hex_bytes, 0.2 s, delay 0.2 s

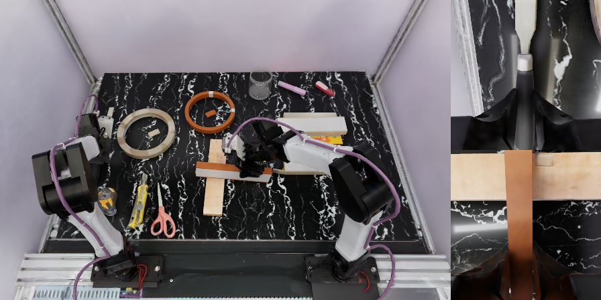R 37 894 465, -68 73 3, 6 1 100, 22. L -456 928 535, -31 83 46, 94 34 2, 20. Camera 949, -1 85 52, 100 2 0

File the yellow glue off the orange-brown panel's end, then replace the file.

800800800800800800FFF88279371E8058107FFFFF
